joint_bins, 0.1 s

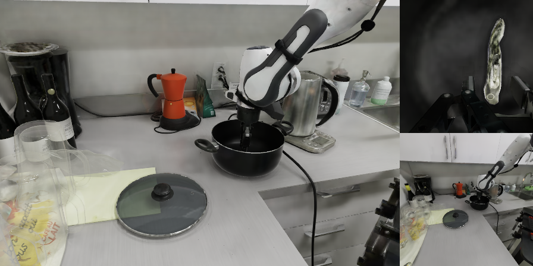R joints -5 45 0 -105 1 151 -39, 639 -58 43, 2 0 -100, -55 84 -1, 48. Camera 256 654 515, 56 -69 -46, -77 -64 2

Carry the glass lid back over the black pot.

128 118 128 126 128 120 127 148
